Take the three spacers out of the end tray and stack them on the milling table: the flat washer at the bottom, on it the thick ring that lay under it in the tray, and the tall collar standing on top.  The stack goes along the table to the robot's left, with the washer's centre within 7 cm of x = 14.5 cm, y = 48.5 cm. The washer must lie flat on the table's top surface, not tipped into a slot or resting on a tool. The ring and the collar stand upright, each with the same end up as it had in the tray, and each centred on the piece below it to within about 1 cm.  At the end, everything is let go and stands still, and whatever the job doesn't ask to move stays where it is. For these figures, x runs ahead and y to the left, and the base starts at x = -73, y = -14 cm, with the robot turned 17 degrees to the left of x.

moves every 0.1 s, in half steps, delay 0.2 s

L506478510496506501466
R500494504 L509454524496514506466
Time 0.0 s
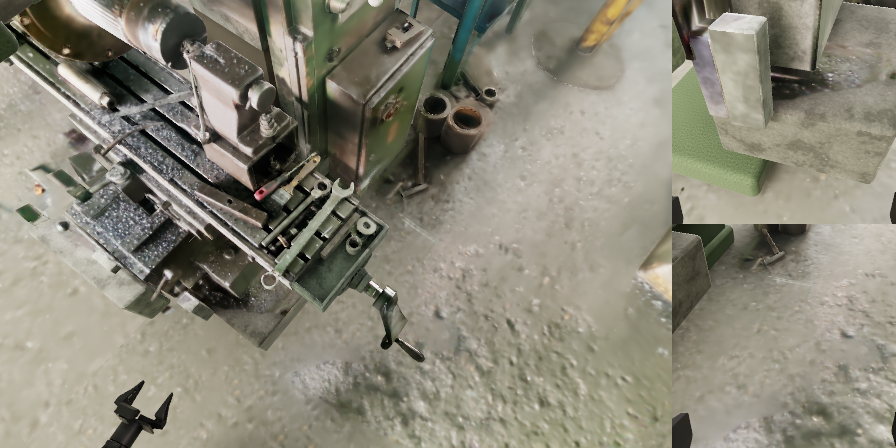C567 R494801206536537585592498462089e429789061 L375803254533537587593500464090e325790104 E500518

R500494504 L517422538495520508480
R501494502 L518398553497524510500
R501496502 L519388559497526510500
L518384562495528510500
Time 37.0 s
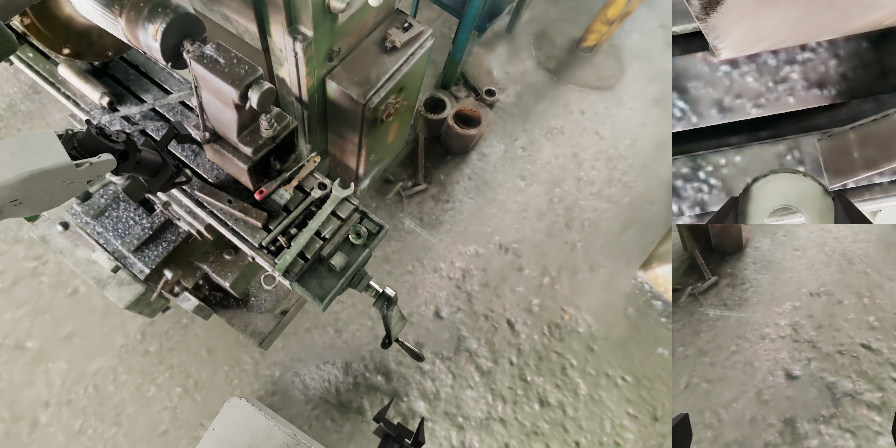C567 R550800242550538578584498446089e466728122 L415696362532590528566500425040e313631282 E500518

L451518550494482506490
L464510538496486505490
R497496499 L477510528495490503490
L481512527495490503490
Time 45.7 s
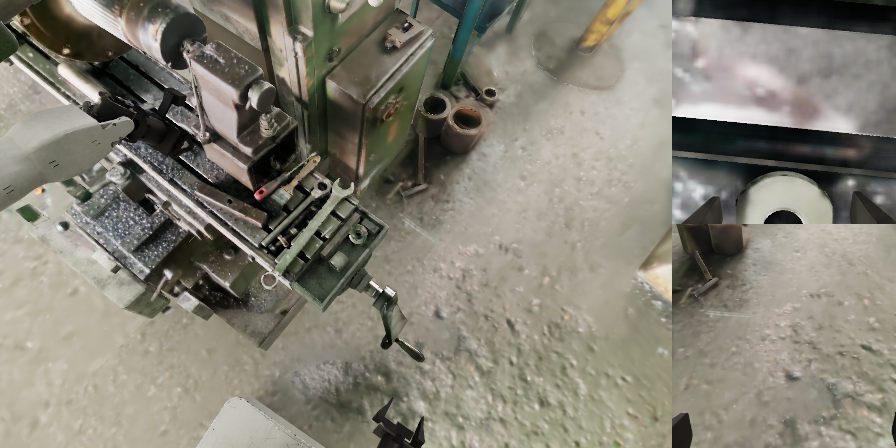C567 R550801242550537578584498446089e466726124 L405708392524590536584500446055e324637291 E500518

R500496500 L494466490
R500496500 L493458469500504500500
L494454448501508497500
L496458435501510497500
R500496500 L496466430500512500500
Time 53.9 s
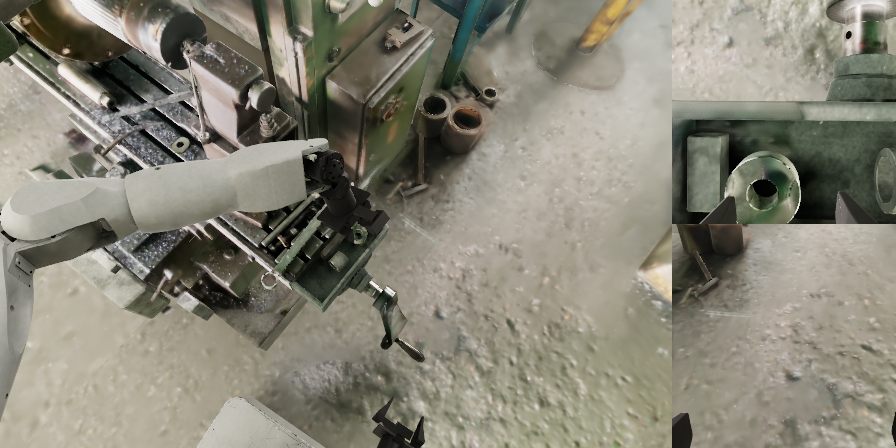C567 R550801242550537578584498446089e466726124 L511708333534591475438501421043e391647311 E500518

L504522495
R500496500 L502526496
R500496500 L501526497
L498524497
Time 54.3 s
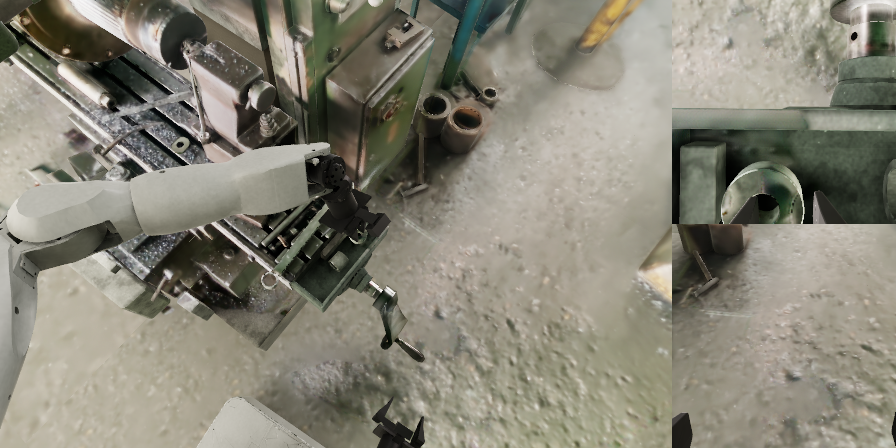C567 R550801242550537578584498446089e466726124 L512711333534590474438501421024e392649310 E500518

L498514492
R500496500 L496504486e491512496
L490504480e484512496
L486510469
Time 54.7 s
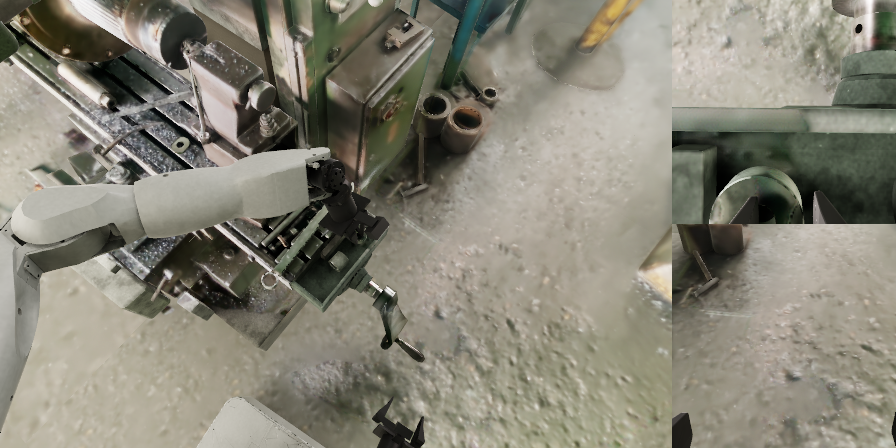C567 R550801242550537578584498446089e466726124 L512715333534591475438501421024e392651310 E500518

R500496500 L485506474
L483506480
R500496500 L489496486
L492486491
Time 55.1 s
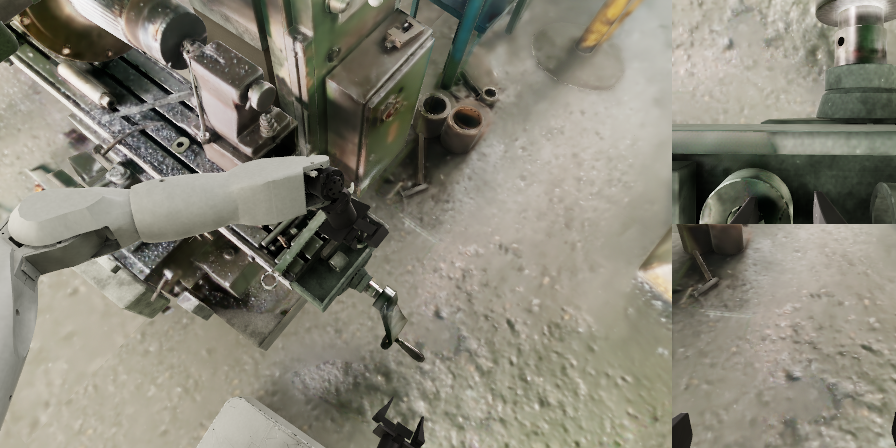C567 R550801242550537578584498446089e466726124 L512714329535591476438503422024e390652309 E500518

L494476494
L496468498
L502474503
R500496500 L510478513
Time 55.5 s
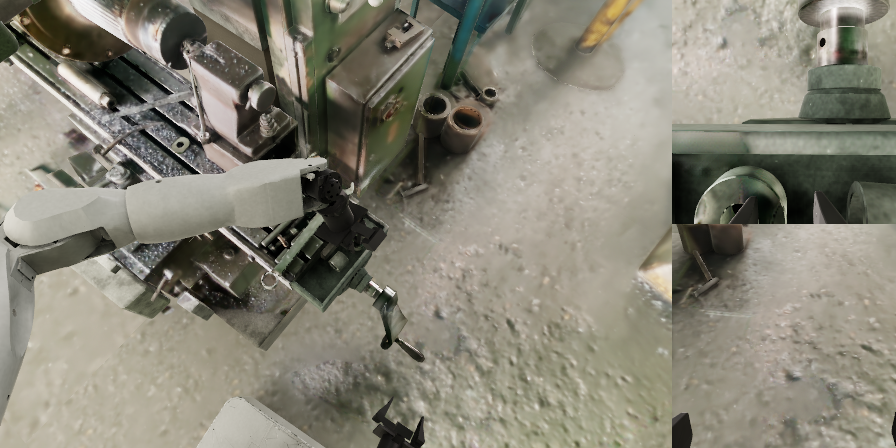C567 R550801242550537578584498446089e466726124 L510714327533591474438501422024e389652310 E500518

R500496500 L513482513
L509488511
L511492503
L512494504
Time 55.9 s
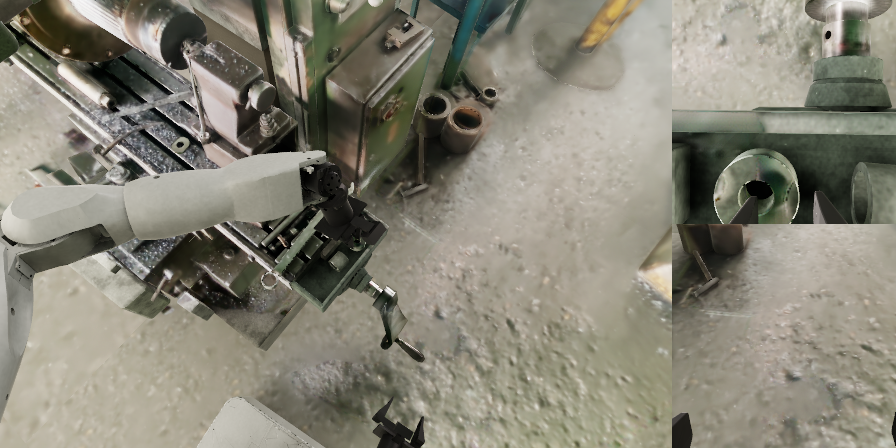C567 R550801242550537578584498446089e466726124 L510711329533591475439500421024e389651310 E500518

L513494511
R500496500 L511494510
L509492504
L504492500
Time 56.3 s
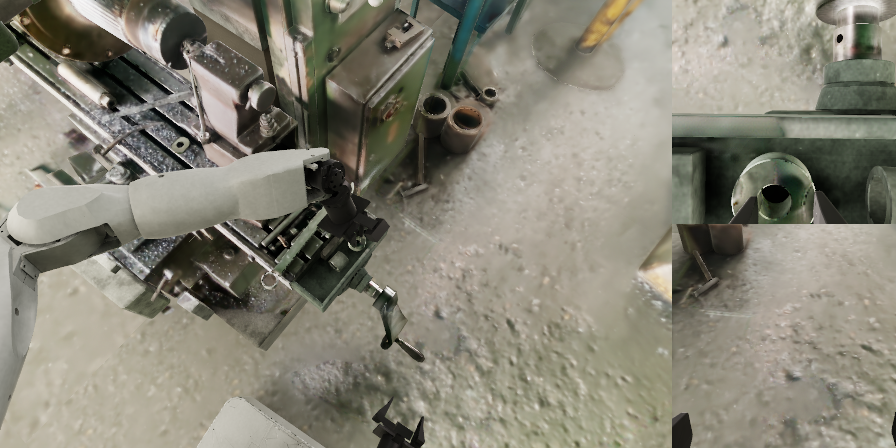C567 R550801242550537578584498446089e466726124 L511711330533591474439500421024e391651310 E500518

R500496500 L503494498
L502494499
L502494499
L502494499
R500496500 L502494499
R500496500 L502494499
R501496502 L500496500
R501496502 L500496500
R500496500
R500496500
hold
hold
R500496500
R500496500
R500496500
R500496500
R500496500
hold
R500496500
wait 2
R500496500
R500496500
R500496500 L502498499500500500528
L506498499499500498528
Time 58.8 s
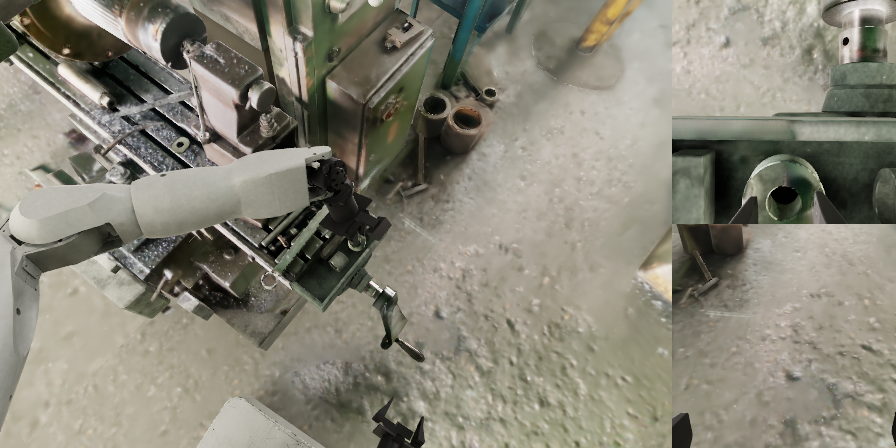C567 R550801242550537578584498446089e466726124 L512711331533591474438500421024e392650310 E500518

L503502498499500498517
L502506499
R500496500 L500512500
L502518499
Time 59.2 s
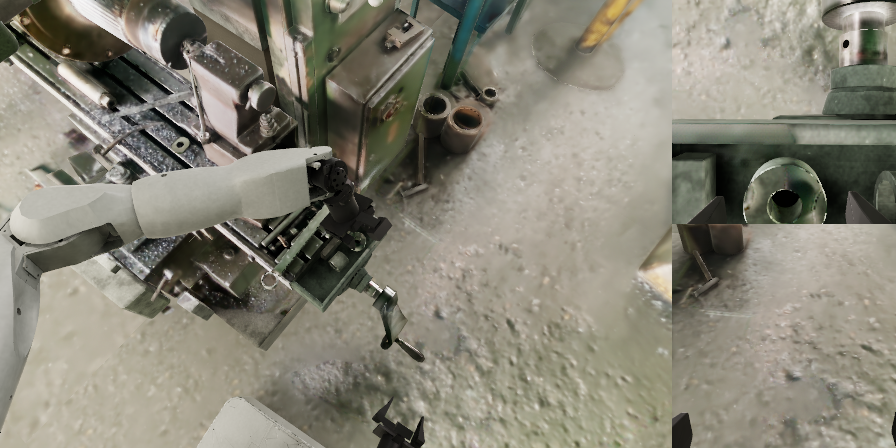C567 R550801242550537578584498446089e466726124 L513711331533591474438500421052e392650310 E500518

L501512497
L500514496
R500496500 L501514497
R500496500 L500516500
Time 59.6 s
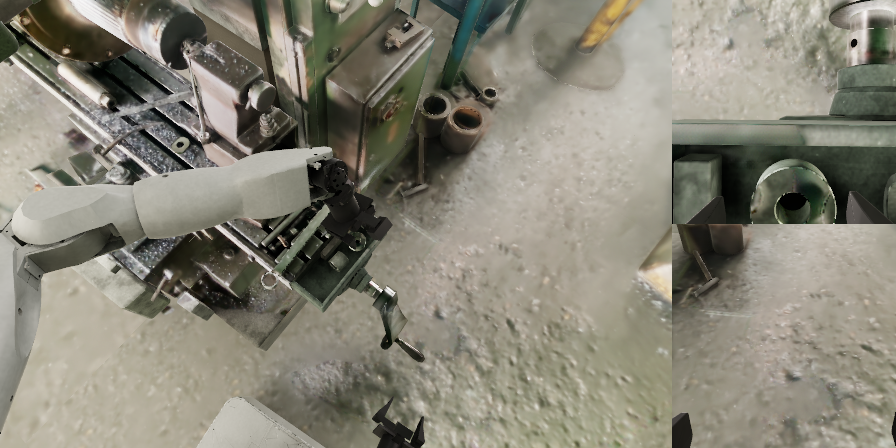C567 R550801242550537578584498446089e466726124 L513712331534591475438501421052e393651310 E500518

L499514498
L499514498
L499516498
L499514498
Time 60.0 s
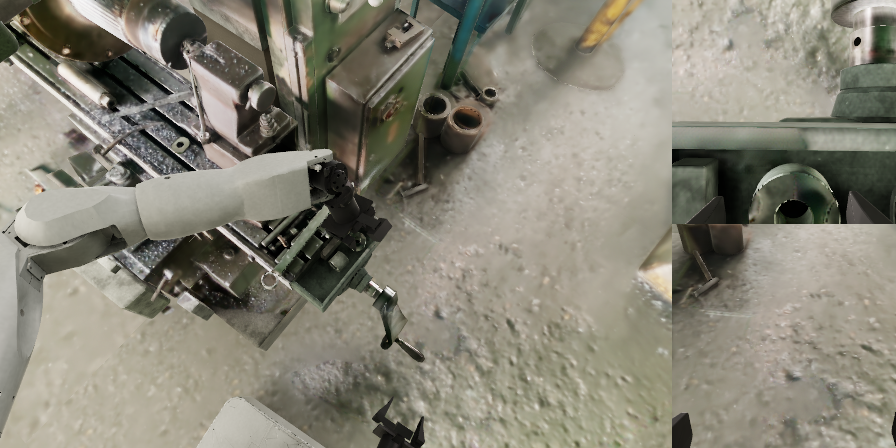C567 R550801242550537578584498446089e466726124 L513714331534590475438501421052e393652309 E500518

L499508498
L499504498
hold
R500496500
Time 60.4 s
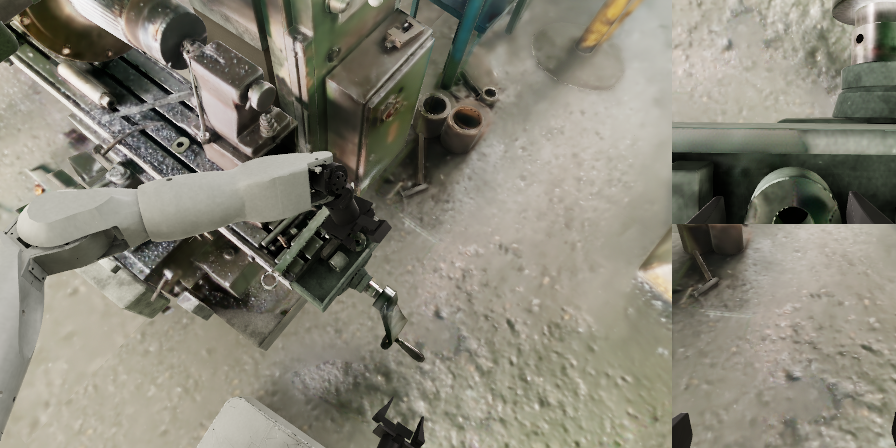C567 R550801242550537578584498446089e466726124 L513716331534590474438501421052e393653309 E500518

R500496500
hold
R500496500
hold
R500496500
R501496502
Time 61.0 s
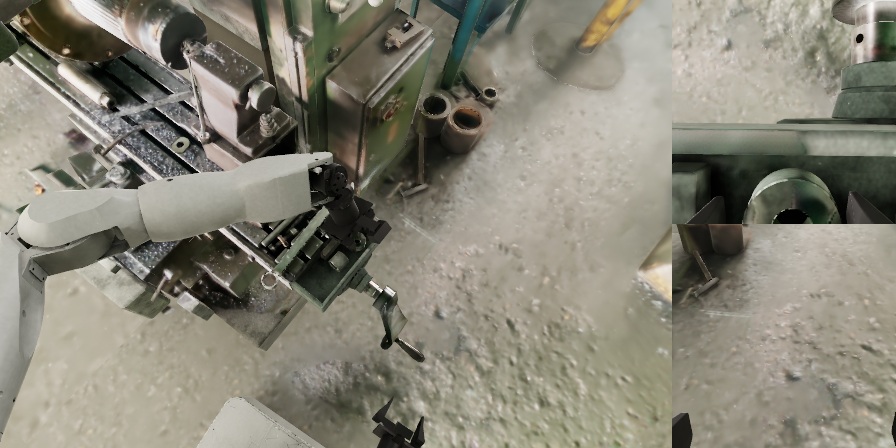C567 R550801242550537578584498446089e466726124 L513716331534590474438501421052e393653309 E500518

hold
hold
R500496500
R500496500
hold
R500496500
R500496500
R500496500
R500496500
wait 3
R500496500
R500496500
L500496500500500500460
R500496500 L500496500500500500460
L500496500500500500461
L500496500500500500461
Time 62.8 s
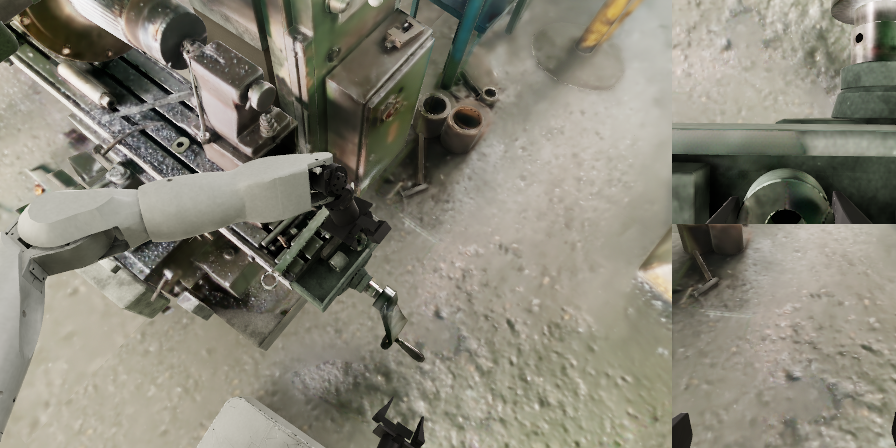C567 R550801242550537578584498446089e466726124 L513716331534590474438501421039e393653309 E500518

R500496500 L500496500500500500461
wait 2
L500490500
L500482500
R500496500 L500470500
L499462503
L500470500
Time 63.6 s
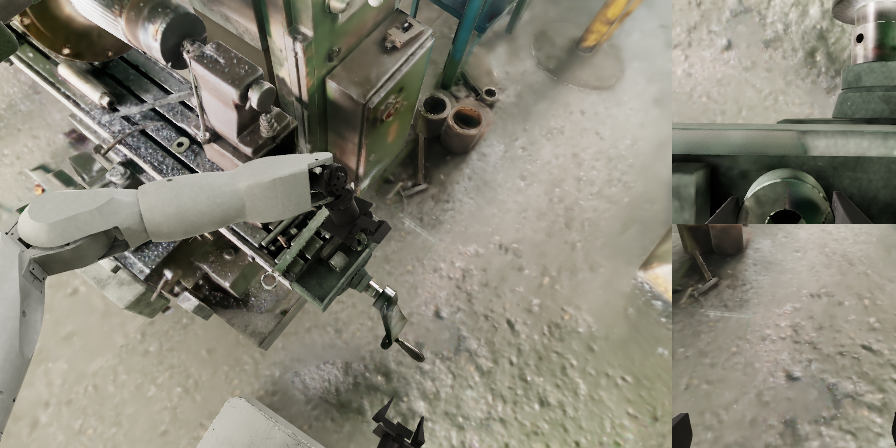C567 R550801242550537578584498446089e466726124 L513716331534590474438501421039e393653309 E500518

L502478503
R500496500 L502480503
L502482503
L502482503
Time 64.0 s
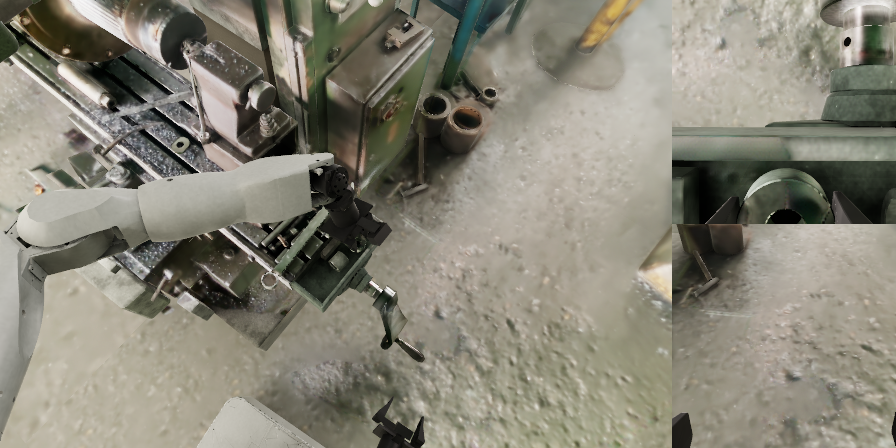C567 R550801242550537578584498446089e466726124 L513716330533591473438499422039e393652309 E500518

R500496500 L500486504
L500488504
R500496500 L499492503
L500494500
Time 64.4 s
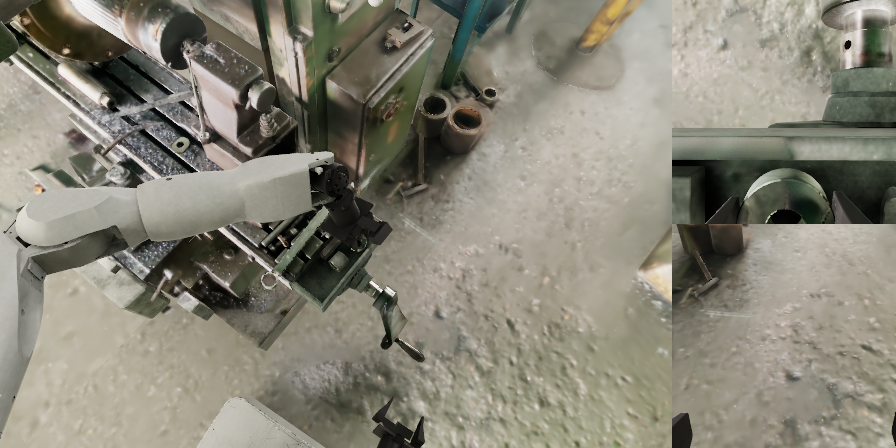C567 R550801242550537578584498446089e466726124 L513714330533591474438500422039e393652309 E500518

R500496500 L500496500
L500496500
R500496500 L500496500
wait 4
R501496502
L500496500
hold
R500496500
hold
hold
R500496500
hold
L500496500
L500470500
R500496500 L498446501
L487418505
L477402509
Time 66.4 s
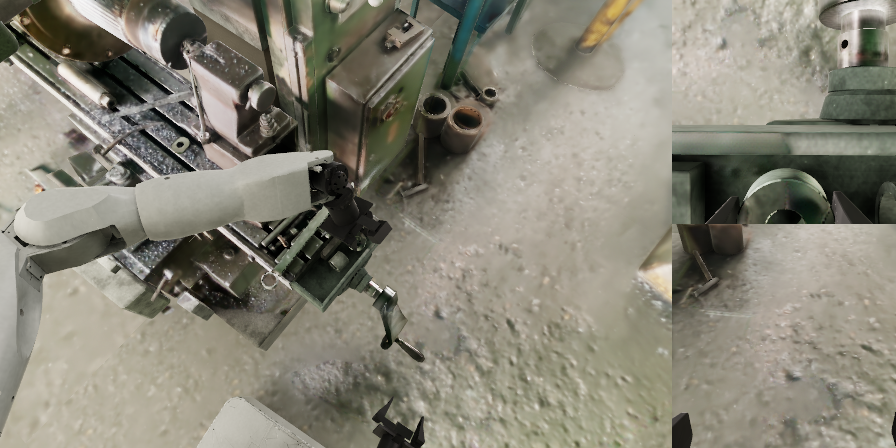C567 R550801242550537578584498446089e466726124 L513712330532591473438499422039e392651310 E500518

L451430508502486499490
L431466506501474502490
L434494502499476503490
L428506501499478503490e424514490
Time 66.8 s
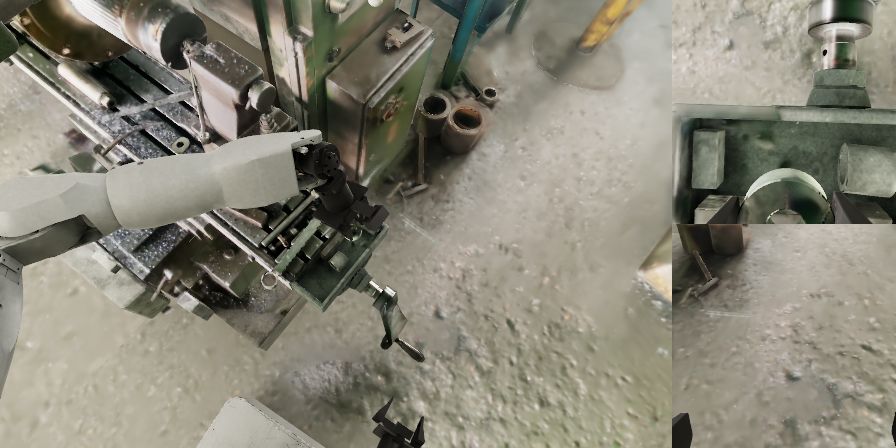C567 R550801242550537578584498446089e466726124 L508696330535590476442501418039e385645311 E500518

L427508495498478501490
R500496500 L421502489498478501490
L448508494499486503490
L444504503501484502490
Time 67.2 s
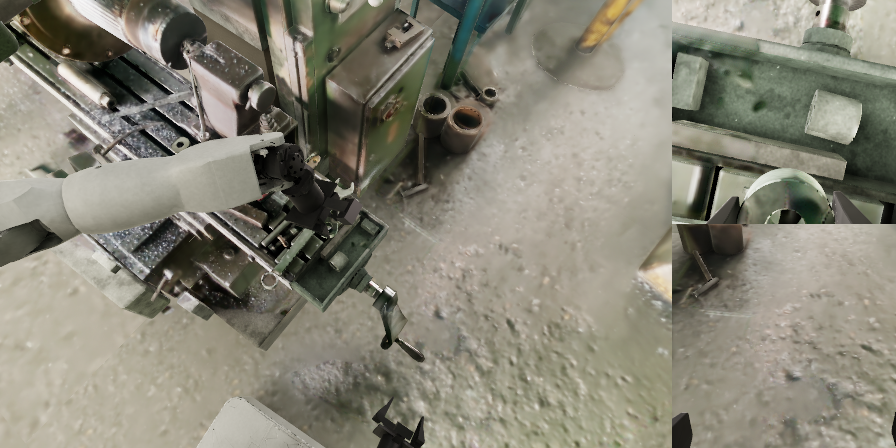C567 R550801242550537578584498446089e466726124 L497695331538591482455501411039e372646310 E500518

L438494502500480500490
L426494486497478499490
R500496500 L416502499498474501490
L412504508501474502490e416484469
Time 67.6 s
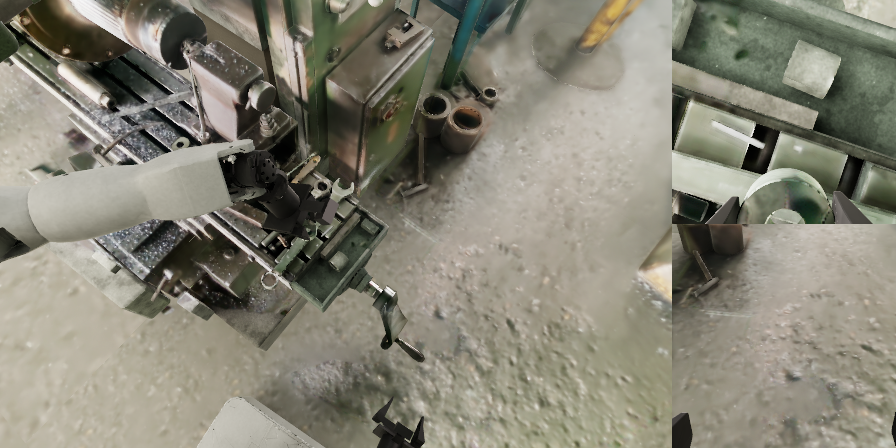C567 R550801242550537578584498446089e466726124 L484694329541590487468500405039e358647306 E500518

L413508503499476503490e420480468
L417504505498476504490
R500496500 L422494518500474500490
L429484526503476501490
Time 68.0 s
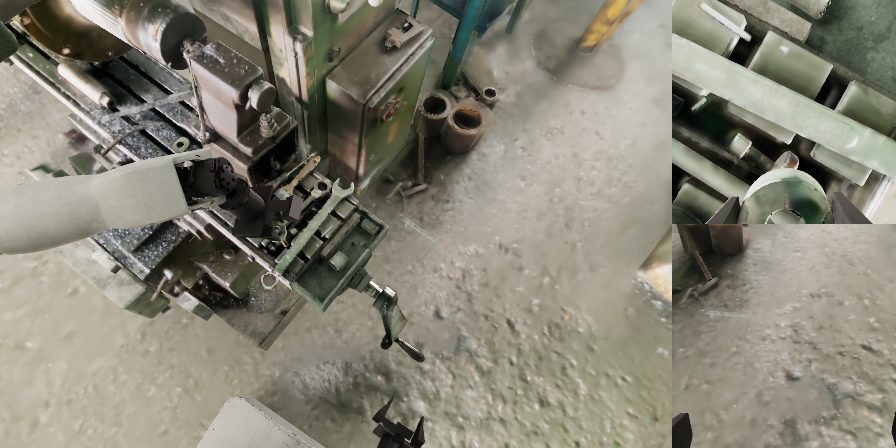C567 R550801242550537578584498446089e466726124 L468696329541591493486499401039e342645300 E500518

R500496500 L429488529503474501490
R500496500 L429480538503470498490
L441480530502476499490
L442484539503476501490
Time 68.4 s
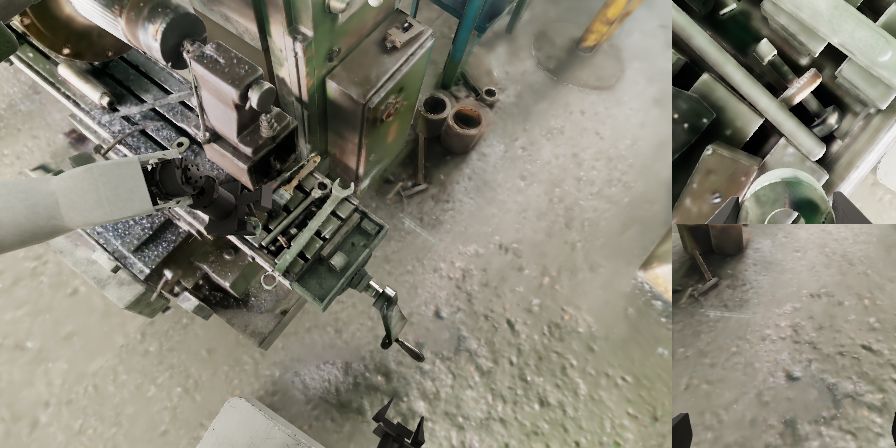C567 R550801242550537578584498446089e466726124 L454697333541591500504498400039e331638295 E500518

R500496500 L443484546504474500490
L447484541502476499490
R500496500 L446488542502476499490
L439486550503474498490
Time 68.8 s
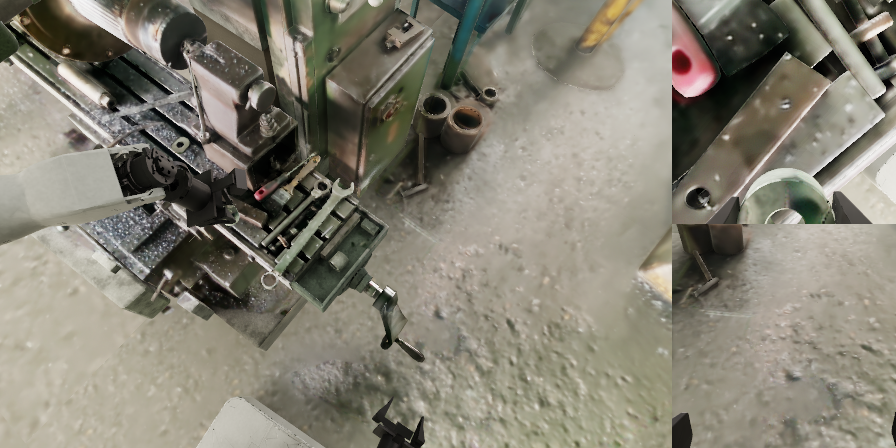C567 R550801242550537578584498446089e466726124 L443696340540591508522499402039e323632290 E500518

L441490545503474501490
L438498544501474502490
L436492550500470500490
L443486548502474499490
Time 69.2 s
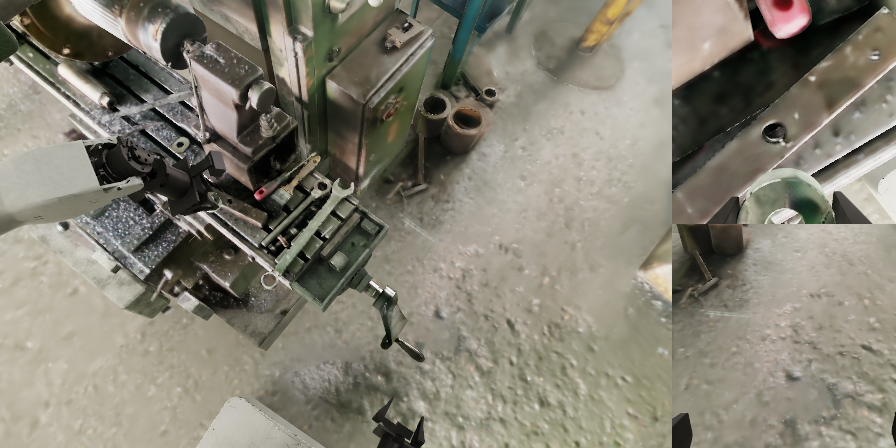C567 R550801242550537578584498446089e466726124 L432695347539591515538499407039e318630286 E500518

L446482553504472500490
L442494551503466501490
L460502531500478500490
R502496499 L461504533498482501490
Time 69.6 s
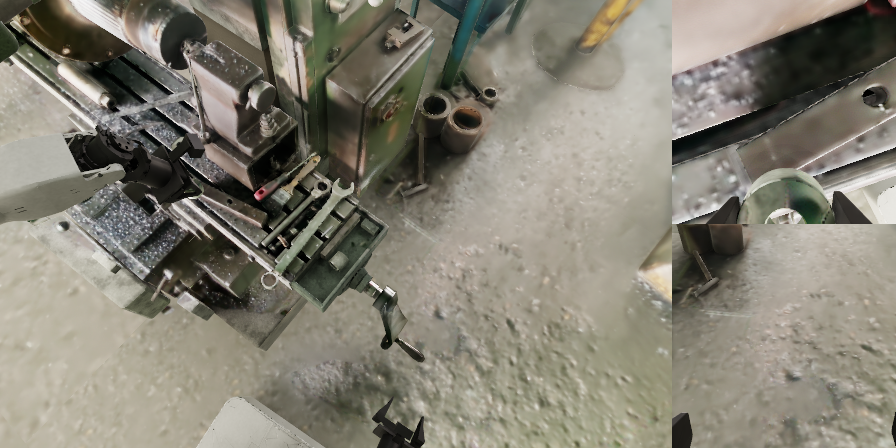C567 R550801242550537578584498446089e466726124 L421694356535591523556500417039e314628283 E500518

L455506546498478501490
L455508546501478502490
L458510546501482502490
L459512552500482500490
